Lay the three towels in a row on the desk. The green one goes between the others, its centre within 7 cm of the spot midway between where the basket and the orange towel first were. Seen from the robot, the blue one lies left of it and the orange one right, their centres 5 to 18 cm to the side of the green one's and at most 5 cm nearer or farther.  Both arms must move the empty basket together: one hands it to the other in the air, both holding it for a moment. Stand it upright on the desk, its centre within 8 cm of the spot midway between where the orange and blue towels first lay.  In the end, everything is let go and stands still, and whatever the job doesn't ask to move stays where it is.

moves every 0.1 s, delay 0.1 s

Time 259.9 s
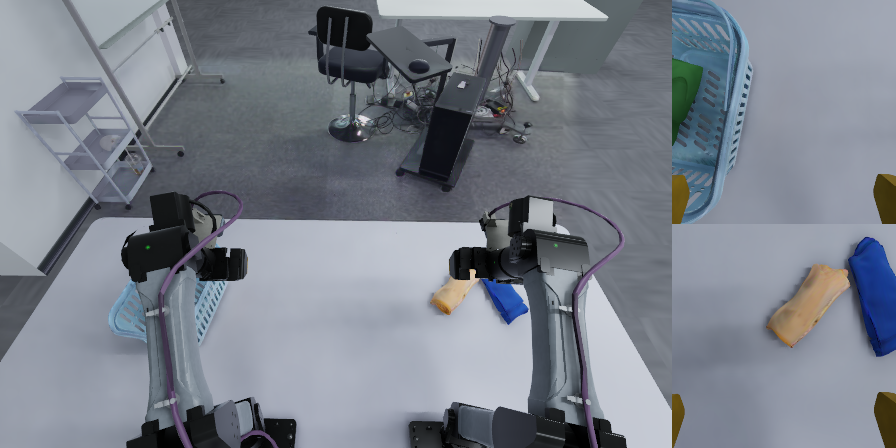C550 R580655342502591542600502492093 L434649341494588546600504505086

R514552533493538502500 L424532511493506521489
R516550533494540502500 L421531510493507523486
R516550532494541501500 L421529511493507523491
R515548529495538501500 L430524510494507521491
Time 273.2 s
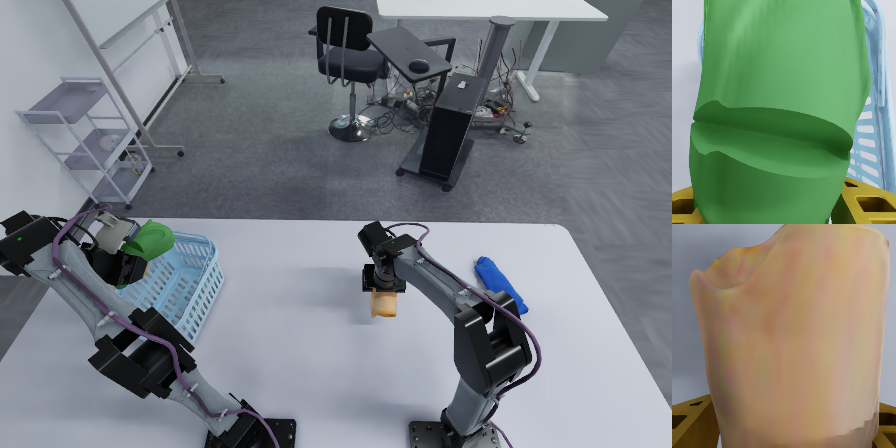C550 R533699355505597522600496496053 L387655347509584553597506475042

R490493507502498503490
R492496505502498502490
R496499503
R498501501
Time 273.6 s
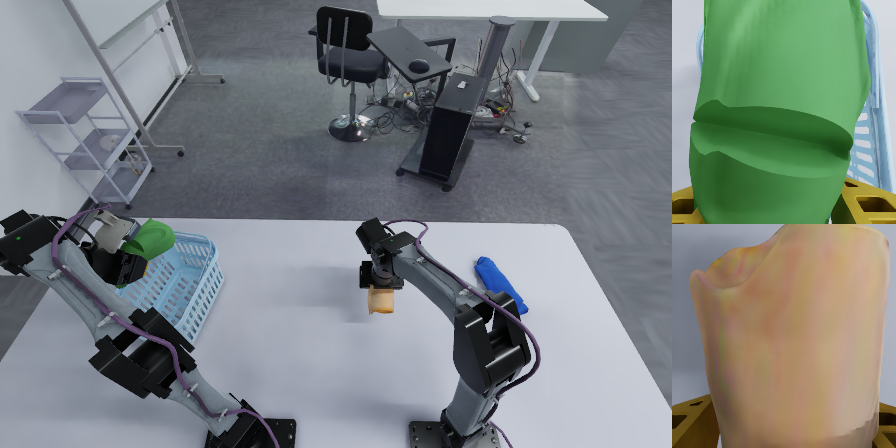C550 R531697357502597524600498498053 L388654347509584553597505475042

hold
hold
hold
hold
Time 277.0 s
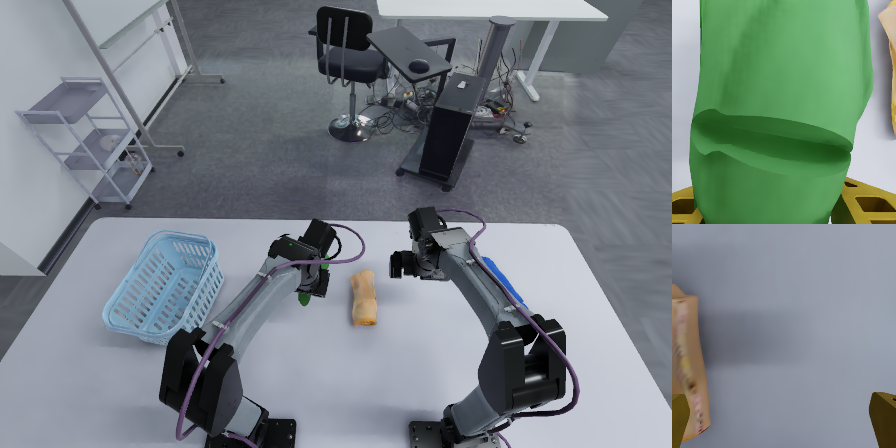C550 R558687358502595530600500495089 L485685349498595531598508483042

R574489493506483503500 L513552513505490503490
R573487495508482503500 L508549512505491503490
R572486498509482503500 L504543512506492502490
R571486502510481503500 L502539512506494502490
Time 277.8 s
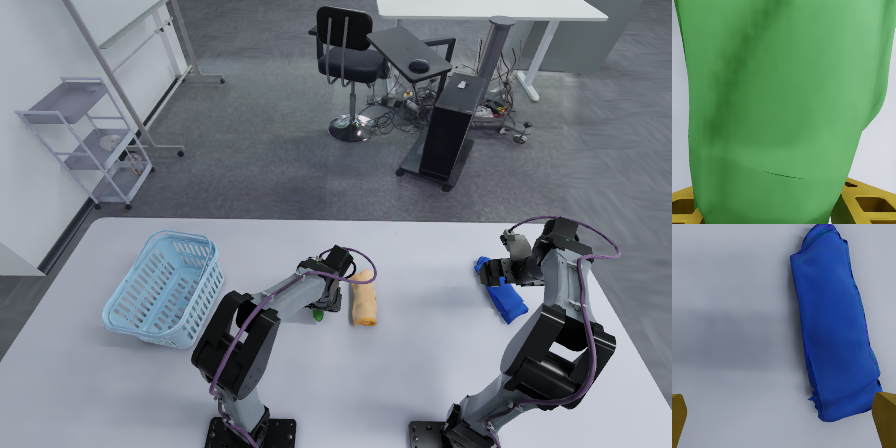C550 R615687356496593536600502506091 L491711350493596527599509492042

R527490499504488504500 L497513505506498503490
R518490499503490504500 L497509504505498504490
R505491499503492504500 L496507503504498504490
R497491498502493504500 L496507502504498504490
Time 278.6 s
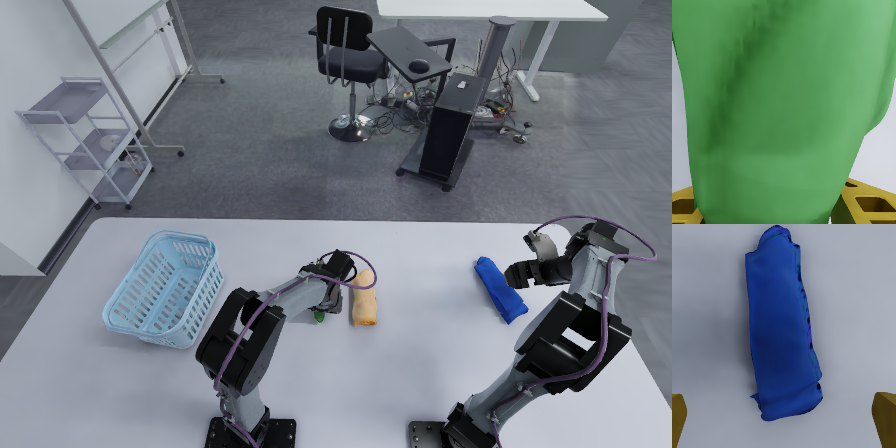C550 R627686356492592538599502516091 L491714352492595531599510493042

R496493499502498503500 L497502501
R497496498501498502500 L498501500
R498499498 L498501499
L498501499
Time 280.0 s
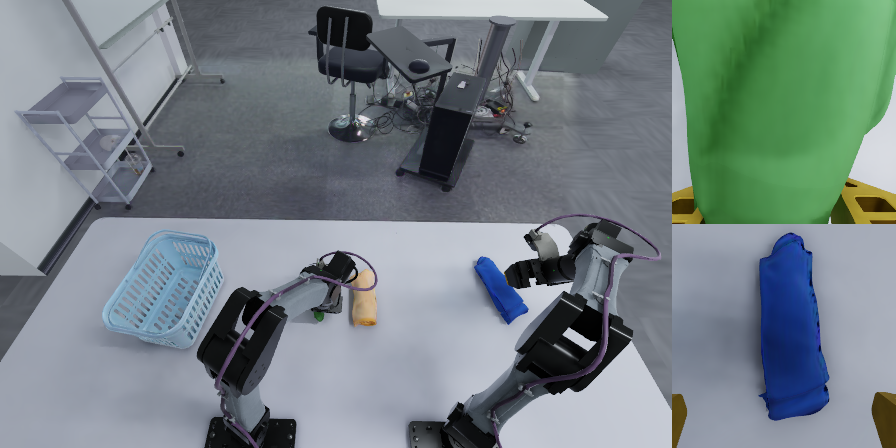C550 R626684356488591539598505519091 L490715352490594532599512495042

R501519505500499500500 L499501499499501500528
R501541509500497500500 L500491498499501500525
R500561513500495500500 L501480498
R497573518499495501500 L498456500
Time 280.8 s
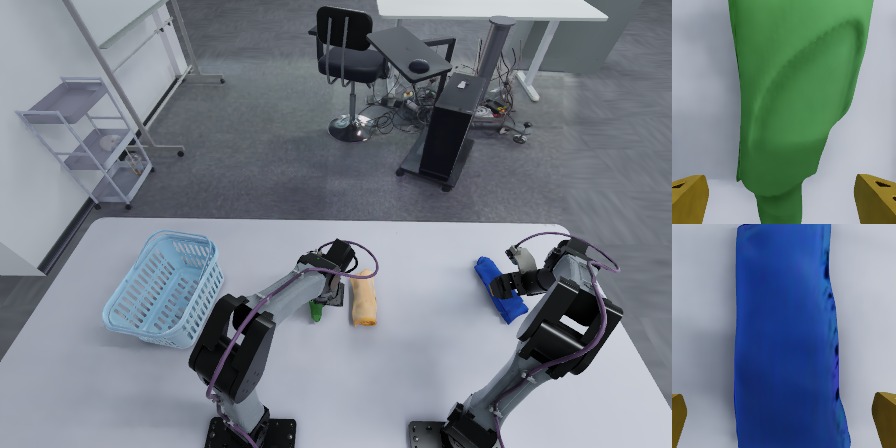C550 R625709361485592536597507523091 L487701353489594532599513497069

R495530516 L433430478501492493500
R496521510 L428443472501492493500
R495516505 L429447472501493492500
R494513502 L431447474504494490496
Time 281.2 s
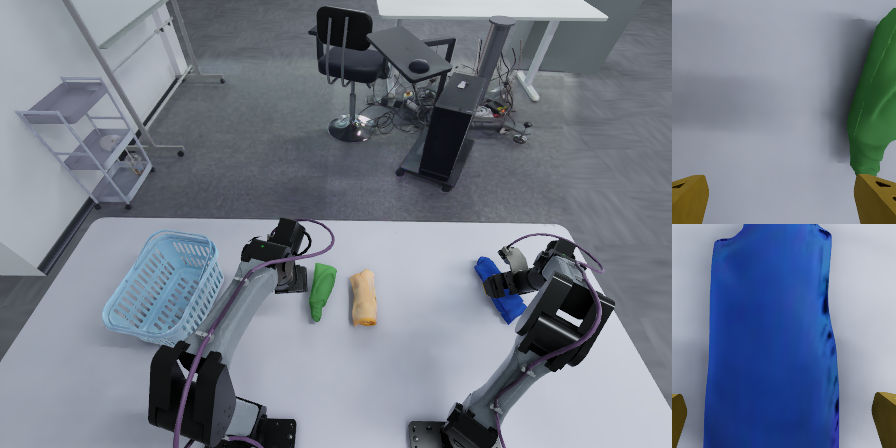C550 R626715366486591539597504525091 L466683349488594532599508511069

R493513500 L433447476505494489500
R492513499 L434451476506495489494
R492513499 L436455477507496489500
R493511499498501501460 L436463477508497490495
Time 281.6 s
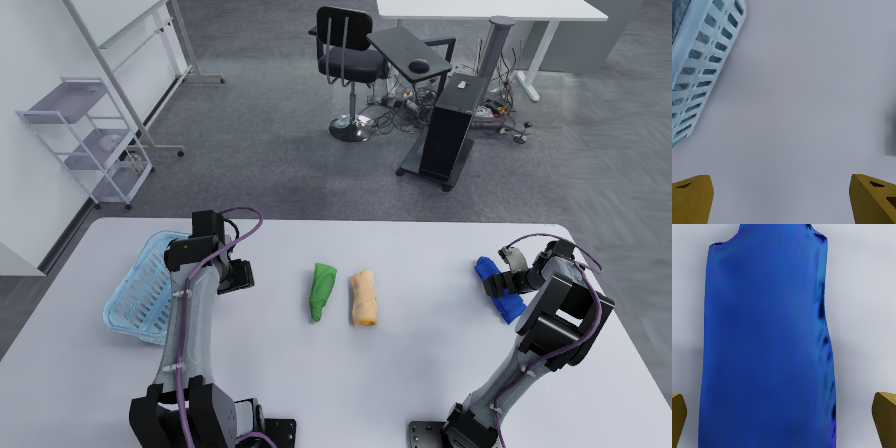C550 R625716366487591539597504524091 L434669341489594531595500533063

R496507500499501501460 L435472480508498490500
R499503500499501500460 L435484483507498489500
R499503499499500500460 L434491485508498490500
R499493499499500500460 L433494487509498491500
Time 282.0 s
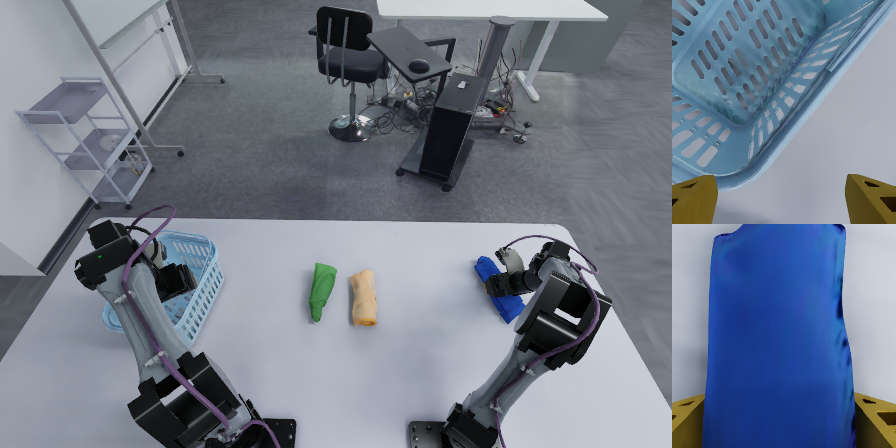C550 R624717367486591539597505523061 L410664334492594532588492546060

R499484499499500500460 L432495489510498493500
R496464499 L433499491511499494500
R493444499 L435503491510498495500
R488431500 L447505493510499496500
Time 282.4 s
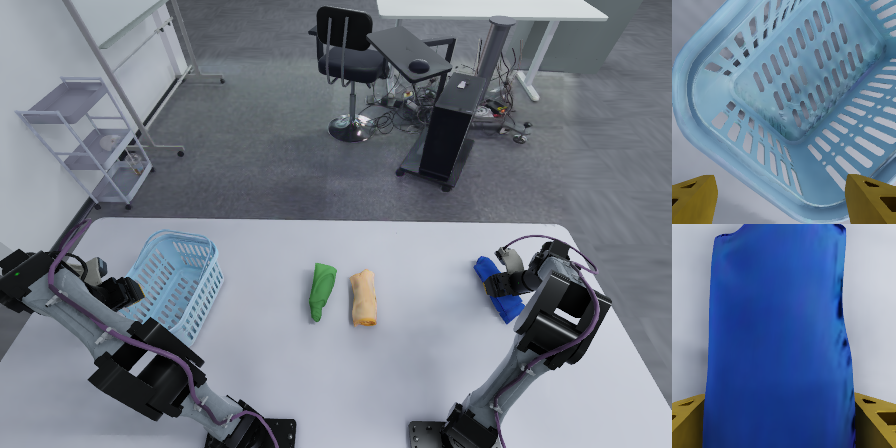C550 R623716366485591538597507523061 L379669326497594534581482556060

R484423499502500497490 L456505496509500497500
R483430496502500497490 L472501500508501498500
R484441494501501497490 L480498502508502499500
R492458493 L492492504508502500500
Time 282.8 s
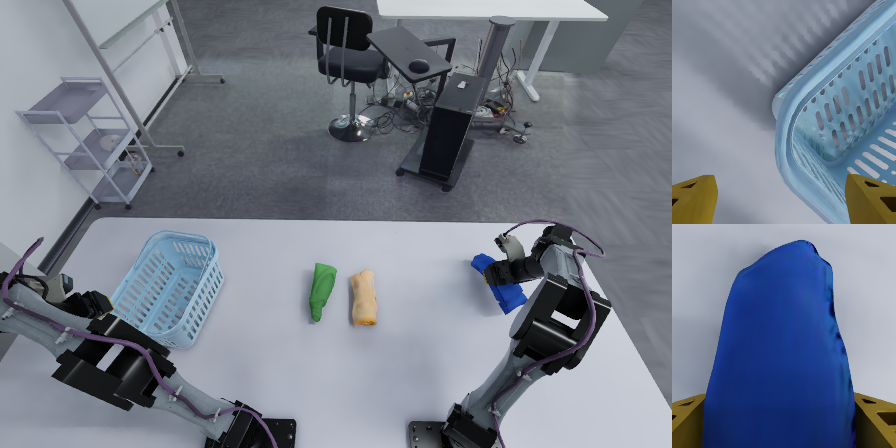C550 R618702368484591538597507525061 L363676322500593536577477560060

R498468493 L498488505507502501500
R502472494501501497490 L501486506507502501500
R504471496502501496490 L501485507507502501500
R505471497503501496490 L501485507507502501500
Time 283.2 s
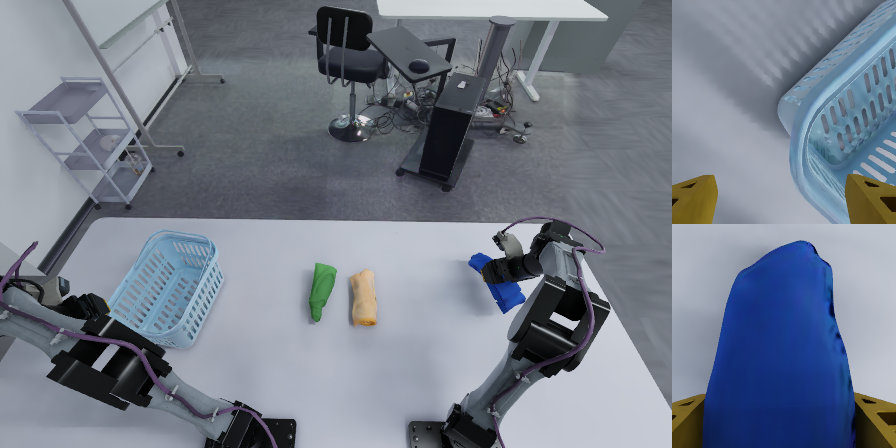C550 R615700367483592536597509524061 L362677322500593537577476559060

R505471498503501495490 L501485506506502501500
R505473499503501496490 L501488505505502501500
R504481499503501497490 L502493502503501500500
R502492498 L502497501
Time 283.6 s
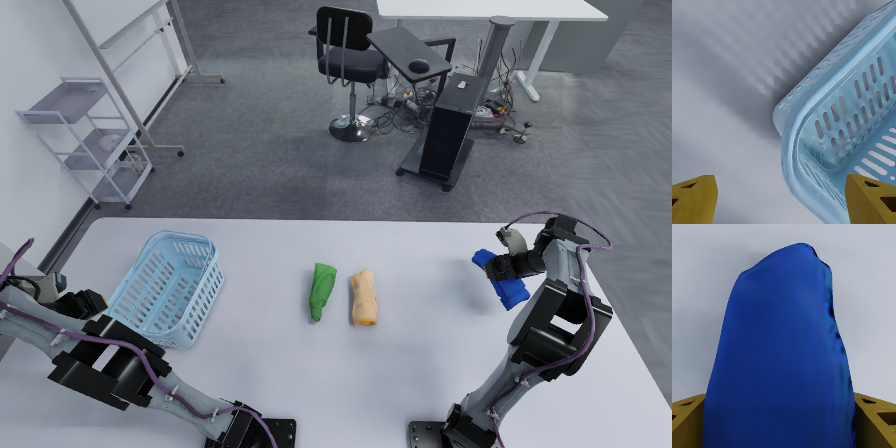C550 R616694367486591539597505524061 L362674324500591541578475557060

R500502497 L502498500
R500505498
R500506499
R500505499
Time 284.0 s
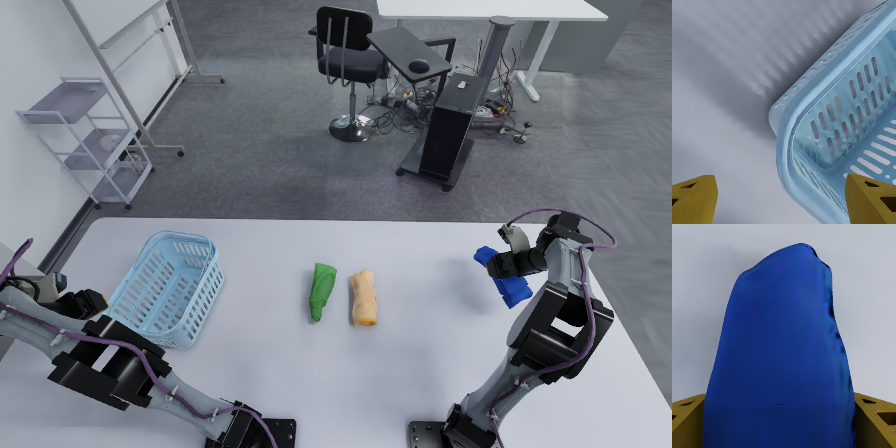C550 R616692367487591539597504524061 L362674324501591542578473556060

R500505499
R500505499
R499505499
R499505498
R499505498
R500504499
R501502500
hold
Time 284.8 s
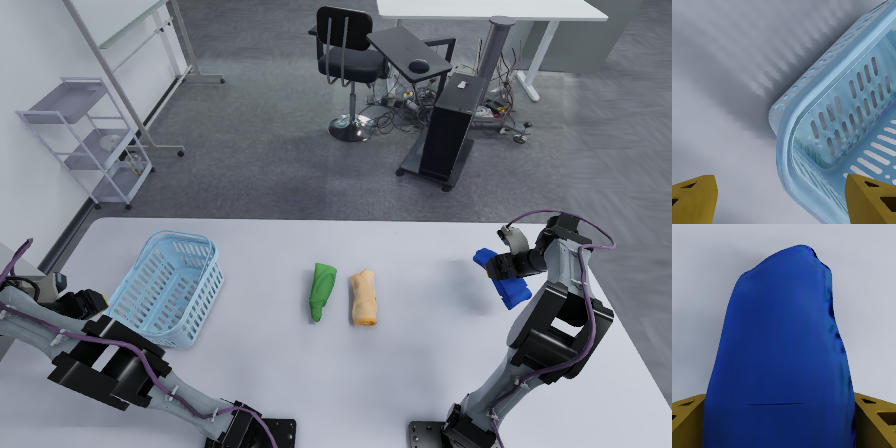C550 R616693366486591539597505524061 L362674324501591542578473556060

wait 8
R489497501 L504508500499499500500
R478494500501500499490 L509517501498498499500
R456486499502501499490 L510531506496497497500
R438472500504502498490 L504540512494495498500
R426457504508503496490 L499542518496496500500
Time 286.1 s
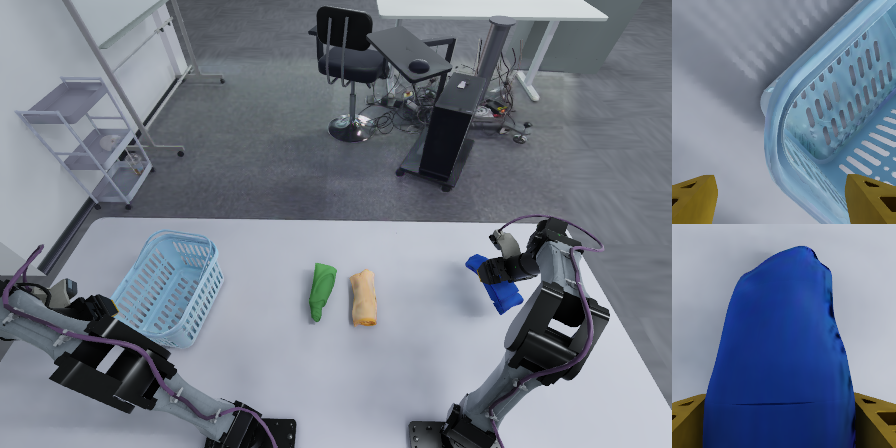C550 R608695364483593534597509523061 L367680323505592539576471559060

R423452505510506496490 L495540519497496501500
R421461503509508498490 L490530515499496503500
R422471501507510499490 L488524512500497504500
R422480501506512500490 L490518509500498503500
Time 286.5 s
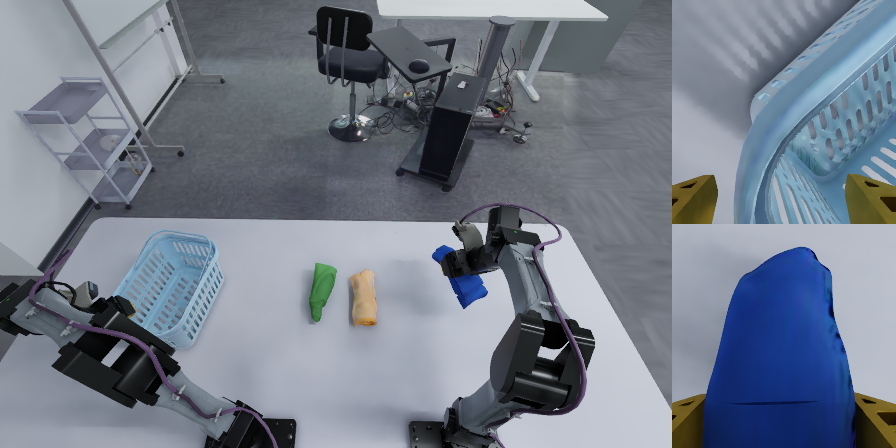C550 R579685363484591539597506525061 L369690327506593536574472561060

R422483502506513500490 L492513507
R422485503507515501490 L493509506
R423485505508515501490 L494509505
R424485505508516502490 L496509504
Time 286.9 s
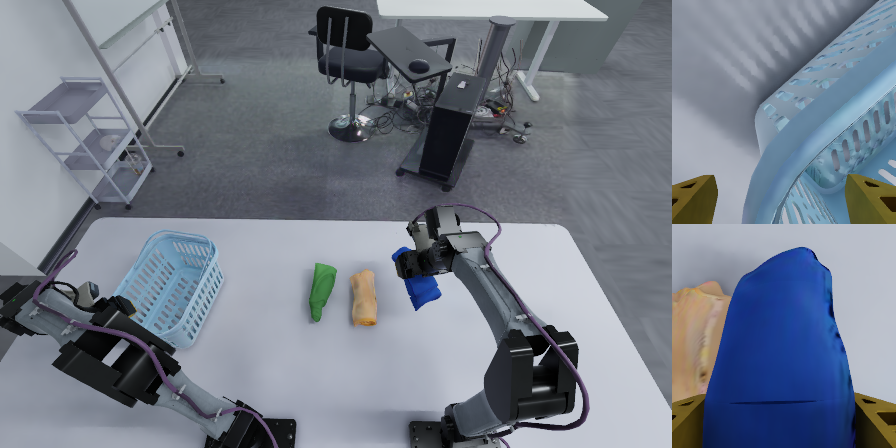C550 R553683362484591538597507523061 L368692328503593536574473562060

R424485507508516502490 L496509504
R421486512508516502490 L497509503
R419485515508516503490 L498509502
R418486512507515503490 L499509500499500498460
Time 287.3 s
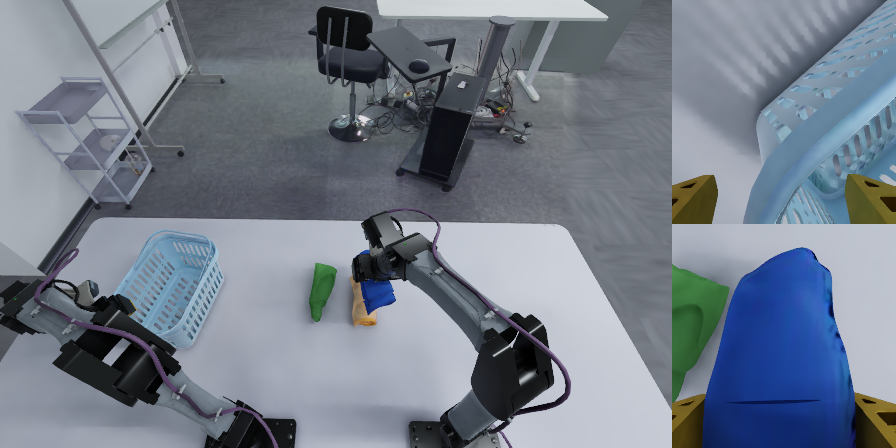C550 R521683359486591539598508516061 L367692329502593536574474562060

R419486509506515502490 L500508500499500498460
R421488505504514501490 L500506500499500498460
R422490503503513500490 L500502500500500499479
R425499500502512498490 L500502499500501500482
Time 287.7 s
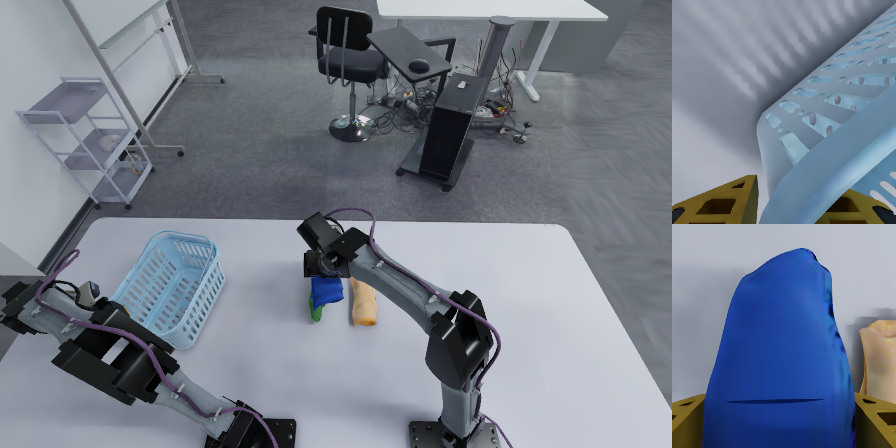C550 R491681361485589543599512509061 L367693329503593536573473563018

R427506498502511497490 L500502499500501500482
R444531496501509495490 L500496499499501500482
R461553494500508494490 L500489499
R488567495499507492490 L500474499
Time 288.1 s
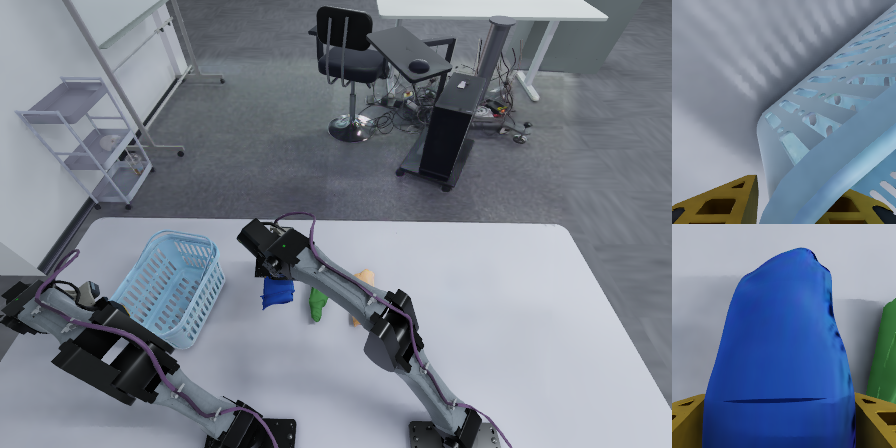C550 R463687360485589544599515504061 L367694329503593536573473563018

R497566501501505494490 L499459499
R499555506504504497490 L501449499
R493543510507503500490 L506445500
R489528513508502502490 L512455499502500497490
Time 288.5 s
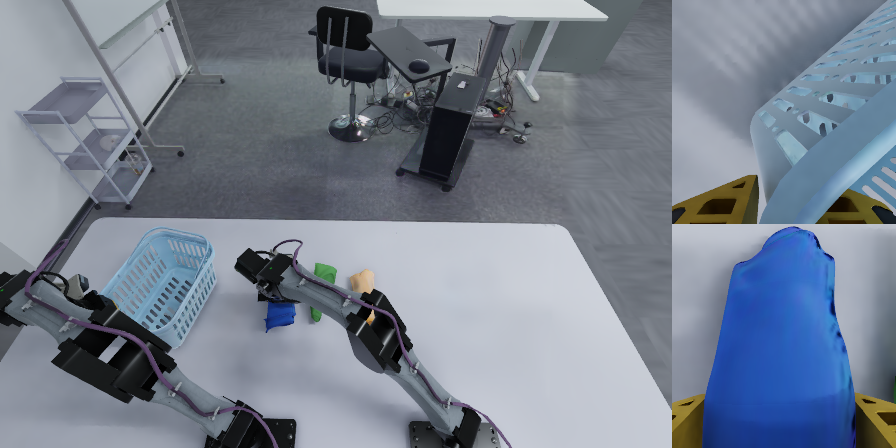C550 R464710356496593537600505500061 L363685329499594534574478563018

R491524513507502501490 L516465499502500495490
R495516511506501500490 L517478498502500494490
R497510508505501499490 L514484500502500495490
R498506506505501499490 L512486501503500496490
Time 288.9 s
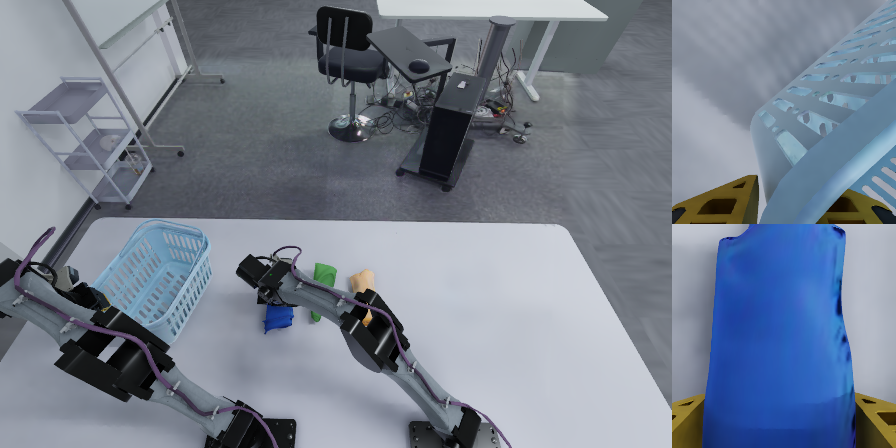C550 R462716358494592539600507499061 L363678329499594534574478564018

R498504506505501499490 L509486502503500497490
R499504505505501498490 L508485503504500498490
R500504505505501498490 L507484503504500498490
R501505504504501498490 L507486503504500498490
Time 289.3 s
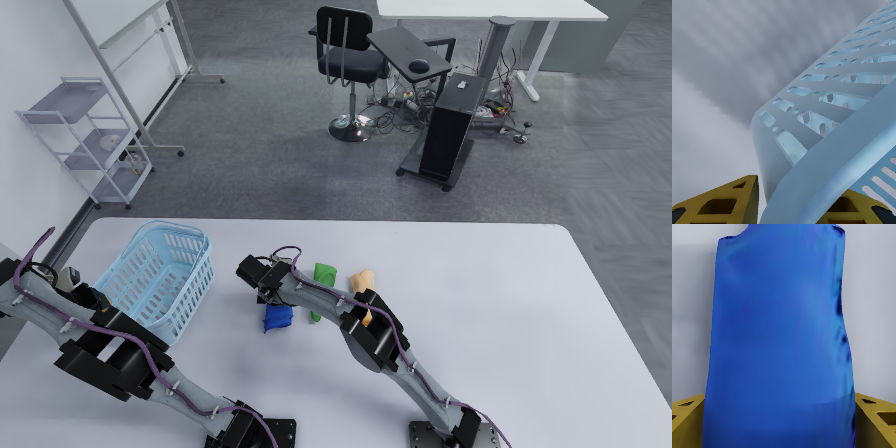C550 R461716359493591540600508499061 L364677328501595532574477564018

R501504503502501498490 L507489503504500498490
R500503501 L506493503504500498490
L504495502
L502496502
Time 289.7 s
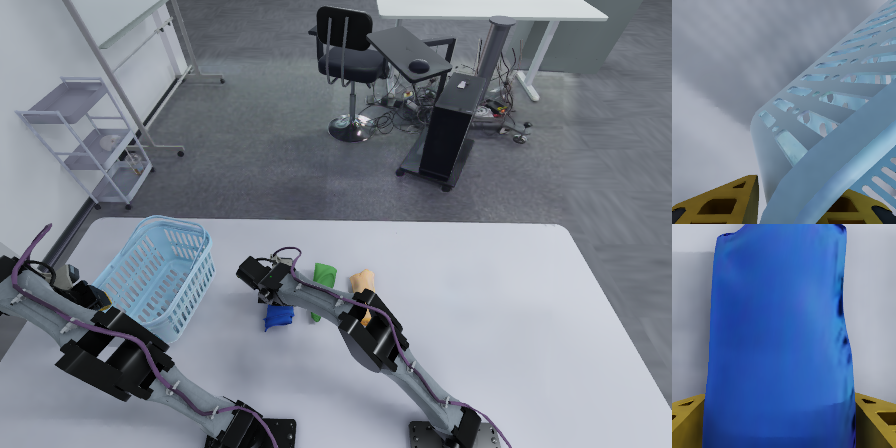C550 R462717360495590543600506498061 L366675329503594534573475563018

L501496501
L500497500
L500497499
L500497499
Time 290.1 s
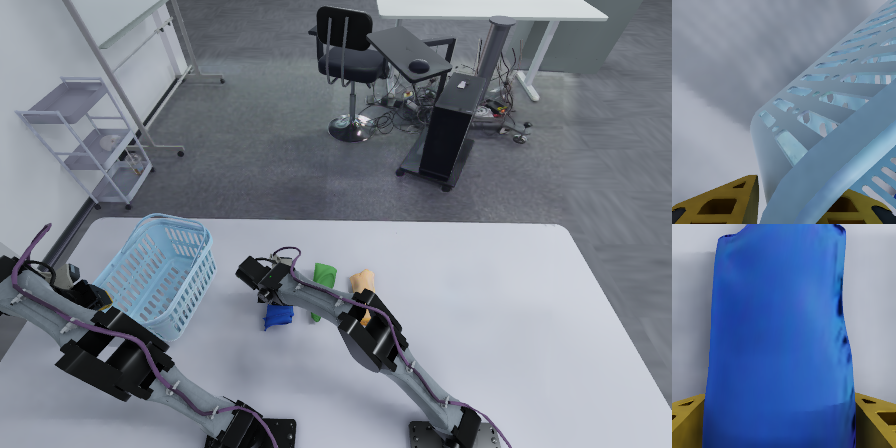C550 R462717360495590543600506498061 L366675329504593536573473563018

R500500498 L500497500
R501500498 L500497500
R501500498 L500498500
R501500498 L500498499
R501500498 L500498499
L500498500
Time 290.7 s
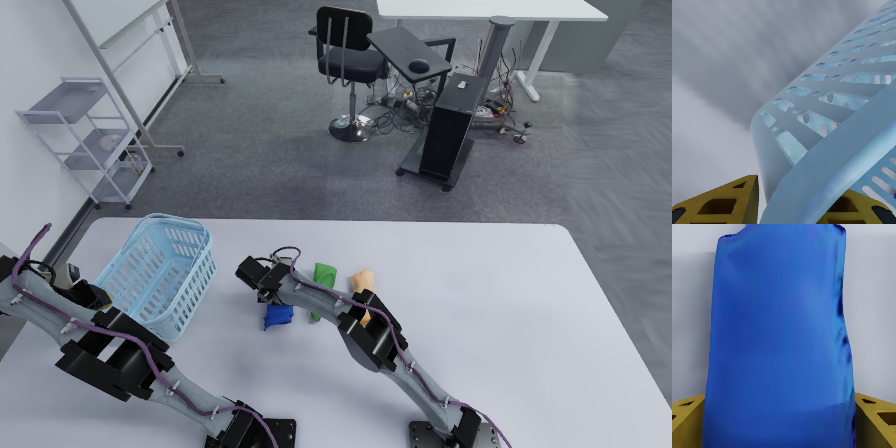C550 R462717360495590543600506498061 L366675329503593536573473562018

hold
L499502500
L499503500
L499502500
L499502500
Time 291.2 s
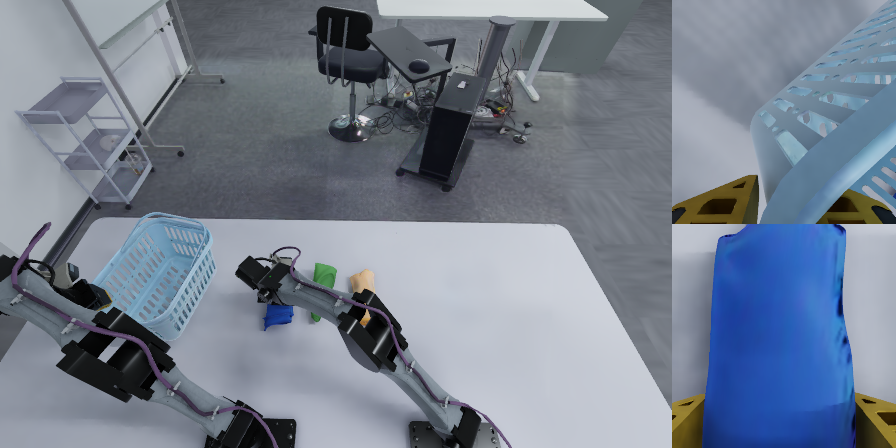C550 R462717360495590543600506498061 L367674329503593536574473562018

hold
hold
R500500499500500501523
R500500499500500501523
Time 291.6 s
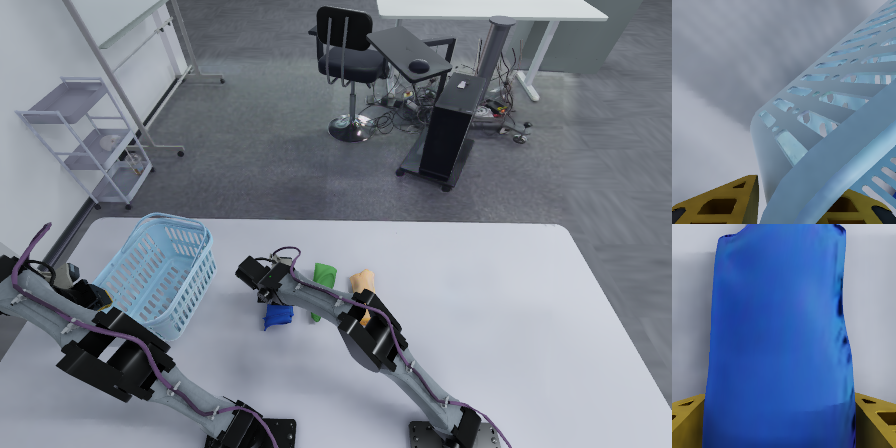C550 R462717360495590543600506498062 L367674329503593536573473562018

R500500498500500500520
R500497500
R499496501
R499496501
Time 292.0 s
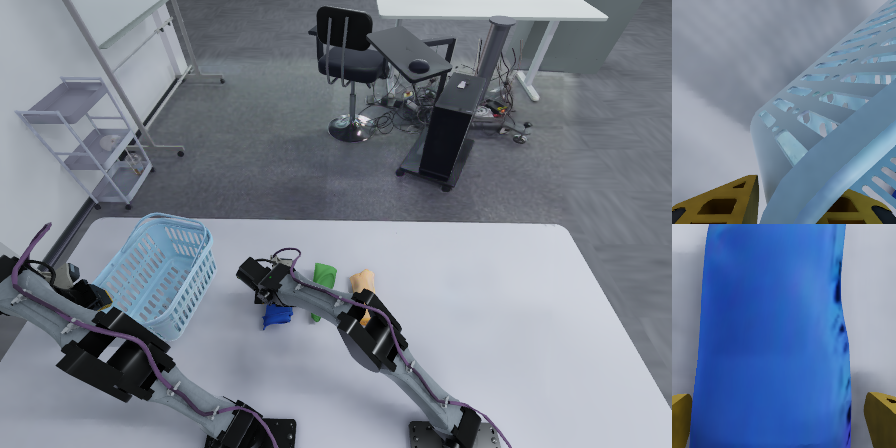C550 R462718360496591542600506498083 L367674329503593536573473562018

R499487501 L504499500
R499478501 L508498500
R500456501 L516494500
R499436502502501502500 L522488501501501502490
R509418498502503504500 L532483502501501503490
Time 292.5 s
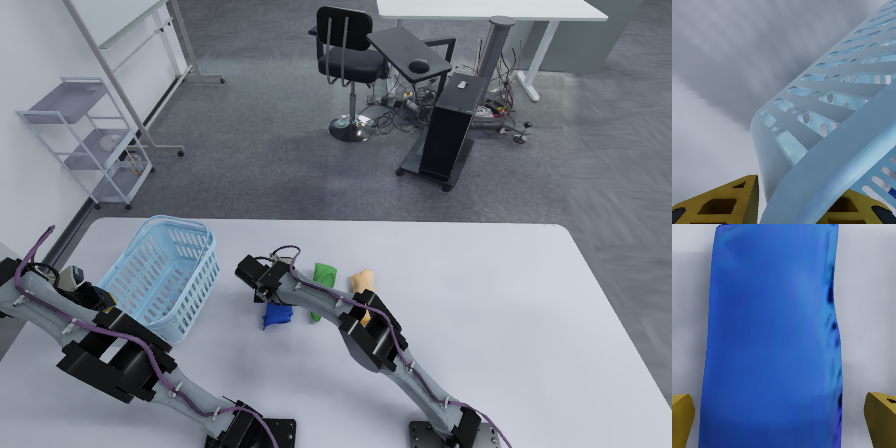C550 R462713359496591542600505498083 L370675328505593535573472562018

R521412492502504504500 L538481503
R541415482500506503500 L546481503501501502490
R551410479502508505500 L551482502
R562416476503509507488 L559485501501500500490
